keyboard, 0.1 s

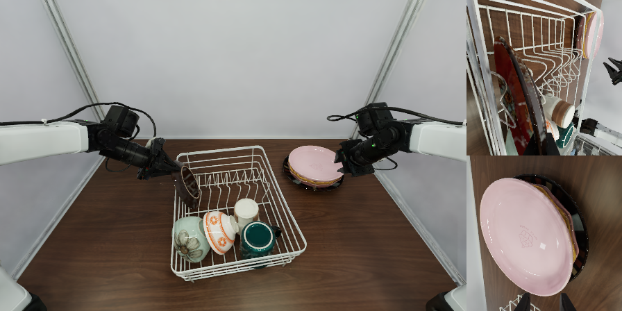R 334 445 493, -10 84 53, 19 54 -82, 24. L -167 420 448, 79 60 16, 59 -80 11, 6. Camera 582, 0 63 77, 100 0 0

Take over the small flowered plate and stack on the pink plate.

R> w1 L> d1 r6 x6
